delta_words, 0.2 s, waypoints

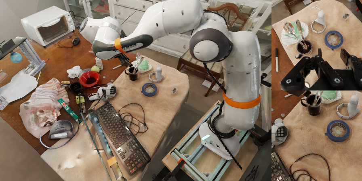R -39 626 688, 54 82 21, 37 0 -93, 45. Camera 888, 0 80 61, 100 0 0

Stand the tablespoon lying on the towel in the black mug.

R left 1 up 2 near 1 tipaway 0 open 1
